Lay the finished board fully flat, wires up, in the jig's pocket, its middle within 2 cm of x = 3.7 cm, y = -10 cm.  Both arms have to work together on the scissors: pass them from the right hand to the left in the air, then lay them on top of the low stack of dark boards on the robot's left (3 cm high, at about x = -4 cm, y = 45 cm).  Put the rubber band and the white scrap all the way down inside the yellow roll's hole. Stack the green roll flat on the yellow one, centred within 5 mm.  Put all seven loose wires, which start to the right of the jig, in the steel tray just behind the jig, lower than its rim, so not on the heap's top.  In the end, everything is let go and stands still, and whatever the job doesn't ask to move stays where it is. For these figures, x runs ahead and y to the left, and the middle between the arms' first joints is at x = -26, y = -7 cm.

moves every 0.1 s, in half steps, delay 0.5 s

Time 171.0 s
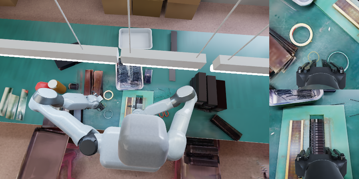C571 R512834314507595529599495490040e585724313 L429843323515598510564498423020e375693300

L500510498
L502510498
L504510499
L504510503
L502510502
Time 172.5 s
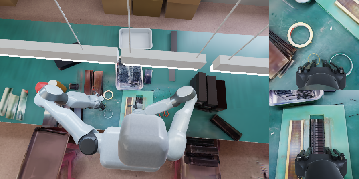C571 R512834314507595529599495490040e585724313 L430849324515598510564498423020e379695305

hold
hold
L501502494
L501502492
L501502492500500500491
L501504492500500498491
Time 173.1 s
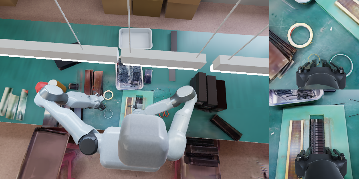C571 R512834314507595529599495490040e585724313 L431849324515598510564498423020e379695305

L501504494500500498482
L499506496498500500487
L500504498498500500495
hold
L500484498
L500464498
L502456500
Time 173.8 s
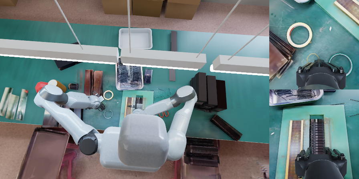C571 R512834314507595529599495490040e585724313 L431849324516598510564497423000e379695305

L504460498
L503476496
L501492496
L499500496
hold
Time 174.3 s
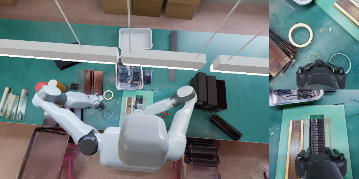C571 R512834314507595529599495490040e585724313 L430844324516598509564497423000e378692303

hold
hold
L508502517500494500500
L515502538500488500500
L522504558502486500500
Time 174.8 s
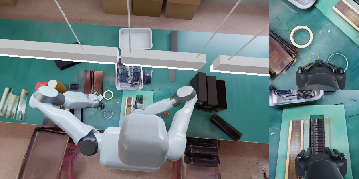C571 R512834314507595529599495490040e585724313 L431841324516598509564497423000e377690302

L522504562502486502500
L522506564500484502500e539504539
L525504565500484500500e541502539
L523506566502484500500
L522506564502484500500
L517516550502488500500
L513524541502492500500e536514532
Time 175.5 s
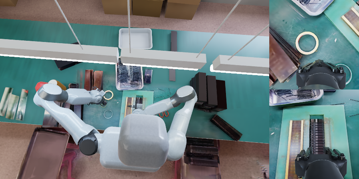C571 R512834314507595529599495490040e585724313 L436842335514598510574497432000e382692307

L507532519e534514528
L501534508
L496524499498500502514
L500510498498500502512
L502500502500500500509
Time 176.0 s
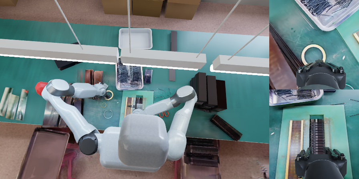C571 R512834314507595529599495490040e585724313 L440844348514598513581496442000e389694314

hold
hold
hold
hold
L502486500
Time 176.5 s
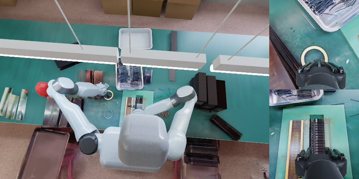C571 R512834314507595529599495490040e585724313 L440849349513598513582497442011e393696317

L502472500
L507458495500500500509
L512454486500500500509
L518466482500500500506
L520478481e512476502
L512490486e513482504
L504494498
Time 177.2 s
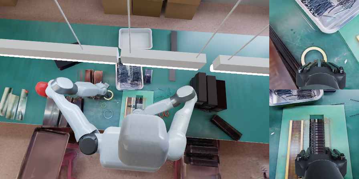C571 R512834314507595529599495490040e585724313 L441844349513598513582497442013e393694316

hold
hold
hold
hold
L493504491500504502500e504494501
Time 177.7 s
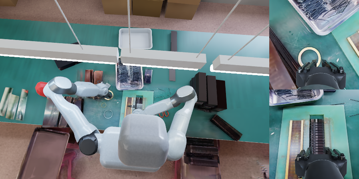C571 R512834314507595529599495490040e585724313 L445839346513598513582497442019e393689316

L473514465502512502500e515482506
L453522433504522501500e527466509
L433520404501528504500e538458509
L427510388496530502500e539456507
L437498399494524501500e535460504
L454494427494514501500e522472501
L480494468496506501500e510486501
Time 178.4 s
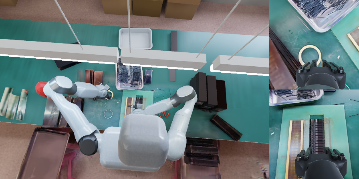C571 R512834314507595529599495490040e585724313 L440841341514598515576499436019e396685316

L495498493
hold
hold
hold
L504512503
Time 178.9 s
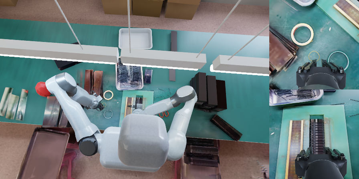C571 R512834314507595529599495490040e585724313 L428841322515598510564497423019e403678318

L509524507
L509522507
L507518507
L507516507
L505516505
L505514505
L502510504
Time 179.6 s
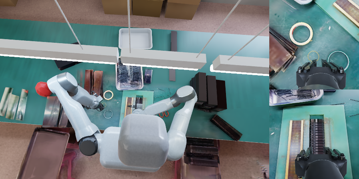C571 R512834314507595529599495490040e585724313 L429844322515598509564497423019e404680319

L502510502
L502510502
L502508502
L502506502502500498491
L502506502502500498491
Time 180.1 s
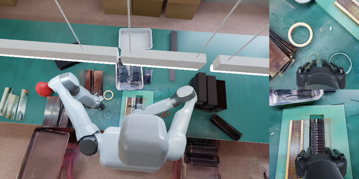C571 R512834314507595529599495490040e585724313 L430847324515598509564497423019e404684321

L500506500500500500483
L498506500500500500488
L498504500500500500495
hold
hold
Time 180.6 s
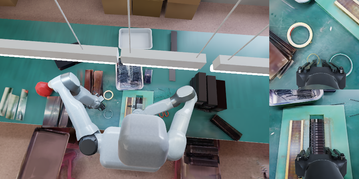C571 R512834314507595529599495490040e585724313 L431849324516598510564497423012e405685321

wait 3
L500484500
L500464500
L500456500
L500458498
L499476496
L500492498
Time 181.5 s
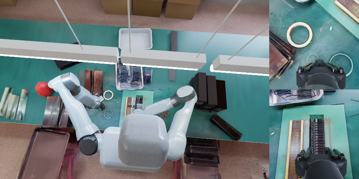C571 R512834314507595529599495490040e585724313 L431849324516598510564497423002e404684321

hold
hold
hold
L506502517500492500499
L515504536500488500499
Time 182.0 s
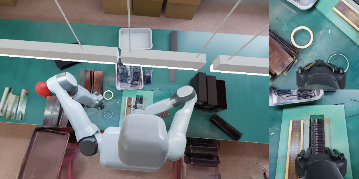C571 R512834314507595529599495490040e585724313 L431841324516598510563497423002e404678318

L523504555502486500499
L526504561500486500499
L526504563500486500499
L527506565502484500499
L526506563502484500499
L526506563502486500499
L521514552502490500499
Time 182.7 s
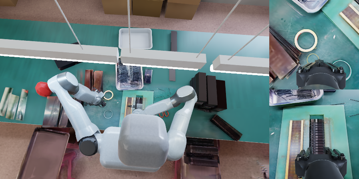C571 R512834314507595529599495490040e585724313 L434842332515598510571497430002e405679319

L515526538502492500499
L508532517
L505532507
L502520504500500500514
L502508504500500500511
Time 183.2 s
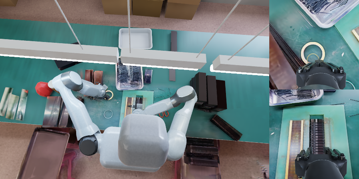C571 R512834314507595529599495490040e585724313 L440843347513598513580497440002e408683322

L502500504500500500508
hold
hold
hold
hold
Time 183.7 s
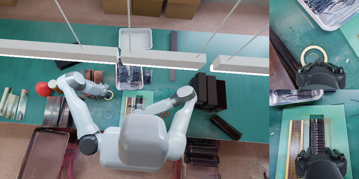C571 R512834314507595529599495490040e585724313 L440849349513598514581498442011e410688324

L502486500
L500472500
L507458495500500500508
L512454486500500500508
L518464482500500500506
L518476482
L513488488
L506494497
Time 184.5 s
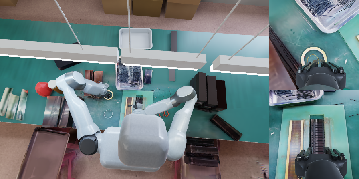C571 R512834314507595529599495490040e585724313 L441844349513598513581497442013e410685324

hold
hold
hold
hold
hold
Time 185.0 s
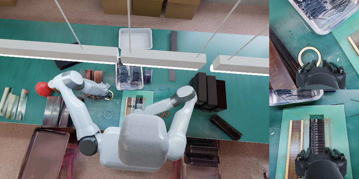C571 R512834314507595529599495490040e585724313 L445839346513598513581497442019e411680322

L507502491500508500500e502502502
L525506473500526500500e513502506
L548510449500546500500e528506513
L562512431498556500500e536508515
L557512428498552498500e534508516
L539508446498536498500e524506511
L516504472498514498500e511504505
L505502493
hold
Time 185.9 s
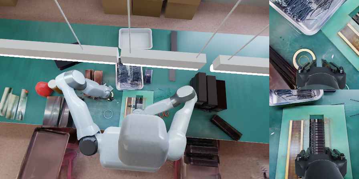C571 R512834314507595529599495490040e585724313 L452840339515598510561499421019e414680323

hold
hold
L506516501
L513528504500502500500
L517532508
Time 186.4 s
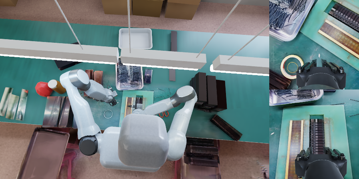C571 R512834314507595529599495490040e585724313 L457841332518598507548497413019e418682325

L515530510500504500500
L511524507
L506516503e488522504
L502510502500500500493e482516500
L500506502500498500493
L500504502500498500482
L498504502500498500486
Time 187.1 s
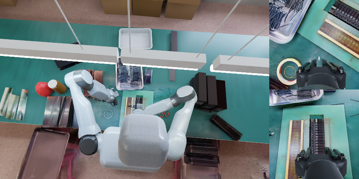C571 R512834314507595529599495490040e585724313 L460848333517598506546497412019e421687328

L498502502500500500494
L498502502500500500495
L498484502500500500495
L500466502500500500495
L500456502
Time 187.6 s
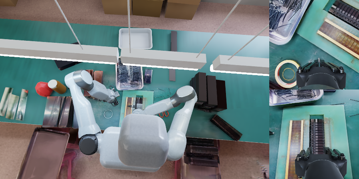C571 R512834314507595529599495490040e585724313 L460849333517598506547497412005e420689328

L500458498e480466484
L498476498e483482490
L502490500
hold
hold
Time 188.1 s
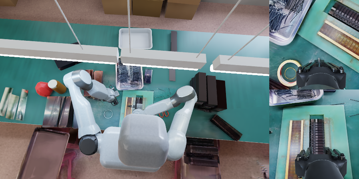C571 R512834314507595529599495490040e585724313 L461844334517598506546497411005e419686327

hold
L485500512500508500495
L471502522500518500495
L451502541502524500495
L444502548502528500495
L436504553502528502495
L436504553502528502495
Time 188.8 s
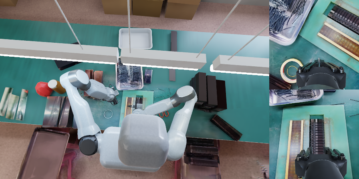C571 R512834314507595529599495490040e585724313 L460841334517598505545497411005e417682325

L438504552502528502495
L438504552502530502495
L447514543502524502495
L458524532500518502495
L478532515500510500495
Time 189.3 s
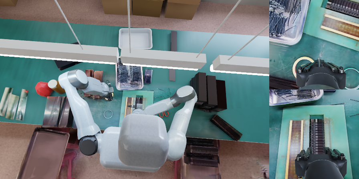C571 R512834314507595529599495490040e585724313 L447842343519598500519496402005e416681325

L489536509
L496524501500500500514
L500510500500500500507
L502500504
hold
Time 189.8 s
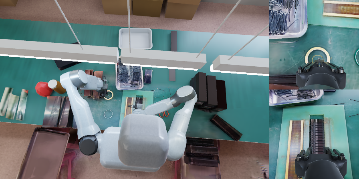C571 R512834314507595529599495490040e585724313 L437846352518598497499497400005e416684326

hold
hold
L502486502
L500472500
L501458490500500500512
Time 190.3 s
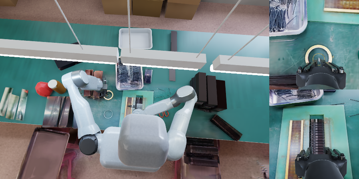C571 R512834314507595529599495490040e585724313 L436849352518598497500497400012e416686326

L499454478500500500512
L498466472498500500509
L496478472
L497490480
L497496492
L496500499
L496500499
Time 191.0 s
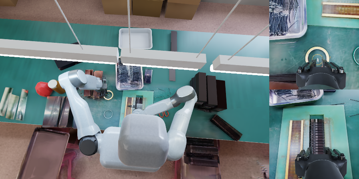C571 R512834314507595529599495490040e585724313 L437840350519598497499497400023e416680324

L496500499
L494500499
L496500501
hold
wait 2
L505502493502496498500e498500500
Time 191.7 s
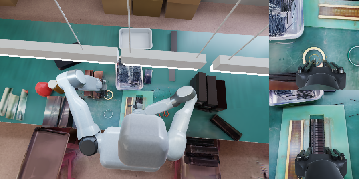C571 R512834314507595529599495490040e585724313 L437839347518598497499497400023e415678323

L518510471501488494500e492504499
L534520439501478490500e484510498
L543526412500468486500e478518499
L546524387498460486500e473522497
L536518374495456491500e469524496
L523510364493454495500e469524496
L509500364492454501500e471524494
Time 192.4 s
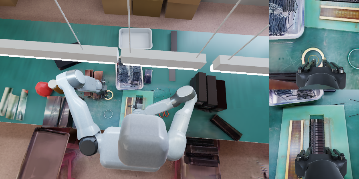C571 R512834314507595529599495490040e585724313 L440840344522598501508500400023e413679323

L496492363489458507500e473522493
L488486377489466509500e475520495
L489486403491476509500e481516496
L494490436493484505500e490512497
L500494470496494502500e496506499
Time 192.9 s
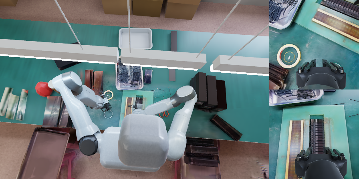C571 R512834314507595529599495490040e585724313 L446844317525596511547498412023e406684322

L501498492
L501500496
L502502498
hold
hold
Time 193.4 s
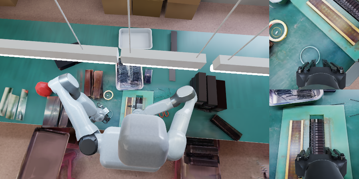C571 R512834314507595529599495490040e585724313 L442841297515598510564498423023e402687321

hold
hold
L507512505
L511524509
L511528511
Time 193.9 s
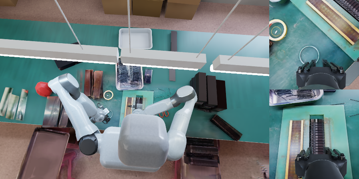C571 R512834314507595529599495490040e585724313 L443841297515598510564497423023e402688321

L509528511
L507522507
L502516504
L502508502500500498490
L501506504500500500490
L500504502502500500479
L500504500502500500484
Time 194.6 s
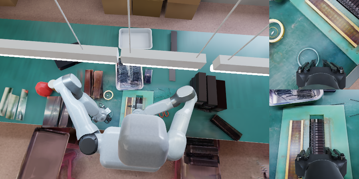C571 R512834314507595529599495490040e585724313 L445847298515598509564497423023e404693323

L500502500500500500493
hold
L499480504
L499460508
L497458523
